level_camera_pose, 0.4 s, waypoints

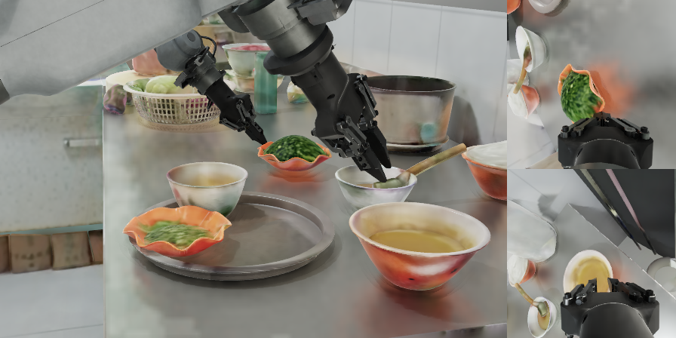R 153 220 701, 56 79 26, -37 51 -77, 23. L 29 367 1349, 68 71 -21, -58 68 45, 3. Camera 413, 0 30 95, 100 -1 0
R538555425556579526463551423023 L507592587568571479442568545003

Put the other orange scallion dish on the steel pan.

R538555425556579526463552423024 L507554587567571479443568545000
